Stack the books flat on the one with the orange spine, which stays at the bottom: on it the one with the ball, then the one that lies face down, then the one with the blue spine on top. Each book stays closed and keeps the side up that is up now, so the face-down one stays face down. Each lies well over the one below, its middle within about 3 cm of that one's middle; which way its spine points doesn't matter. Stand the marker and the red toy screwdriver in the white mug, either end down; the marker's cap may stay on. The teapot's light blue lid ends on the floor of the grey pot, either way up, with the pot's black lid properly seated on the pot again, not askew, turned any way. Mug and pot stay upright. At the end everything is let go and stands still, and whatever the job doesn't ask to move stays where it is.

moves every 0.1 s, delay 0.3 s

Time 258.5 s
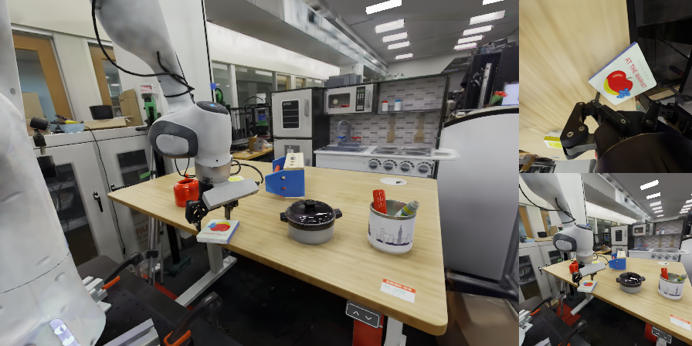C517 R460583396483596522421500439088e432424340

R500500493
R500500494
R500500496
R499500498
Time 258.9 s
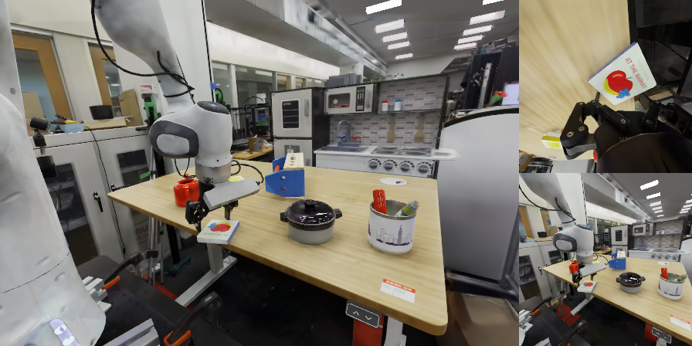C517 R460583395482596522422500438088e432424340

hold
hold
hold
hold
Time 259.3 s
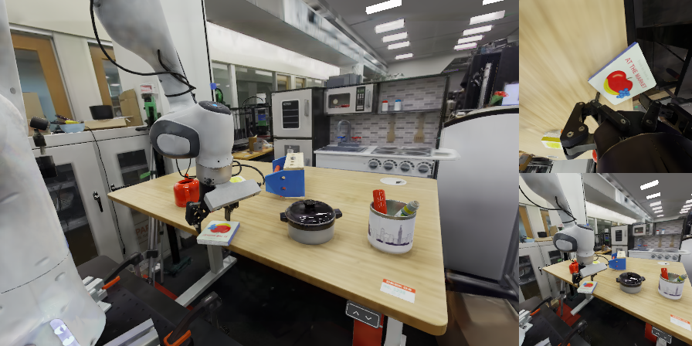C517 R460583394482596522422499437088e432423339

hold
hold
hold
R502500501
R502500501
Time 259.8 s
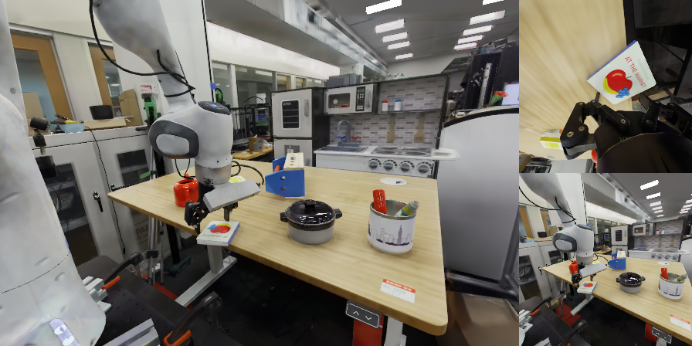C517 R460583394482596521422499437088e432423339

R502496501497502499500
R501492501494503498500
R501481501487507496500
R500471499480510495500
R495464495472515493500
R491459490465518491500e473489476
R489460482462522487500e476492482
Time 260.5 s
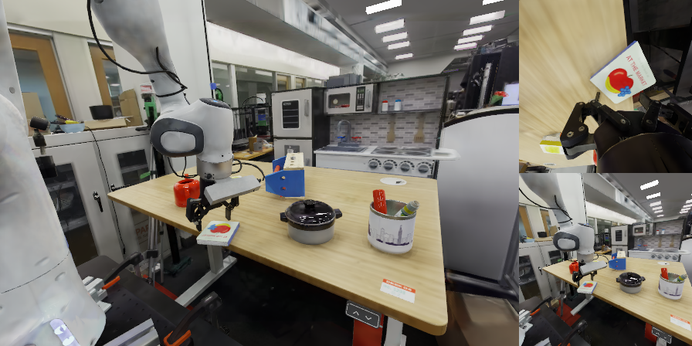C517 R461581394484598515421496438088e431423338

R490463478459525482500e482495491
R493469477467527472500
R494475479476528464500
R494483485490524458500e474495485
